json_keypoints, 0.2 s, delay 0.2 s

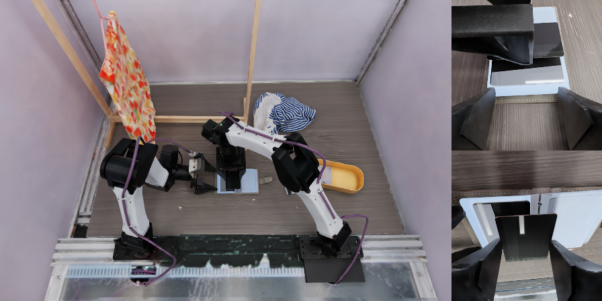R 255 10 36, -1 -10 -100, 0 -100 10, 53. L 249 77 22, -1 -98 -20, -100 1 -1, 71. Camera -169 20 968, 50 1 -87, -1 -100 -2
{"right": {"points": [256.3, 21.6, 155.9, 255.3, 46.3, 33.0, 255.6, -26.0, 39.9]}, "left": {"points": [250.2, 194.5, 45.8, 203.9, 77.3, 21.8, 294.5, 76.4, 22.7]}}

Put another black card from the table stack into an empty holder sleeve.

{"right": {"points": [255.3, 19.5, 148.8, 254.9, 39.4, 26.6, 256.1, -21.8, 32.0]}, "left": {"points": [250.1, 194.5, 45.8, 203.8, 77.3, 21.9, 294.2, 76.3, 22.8]}}
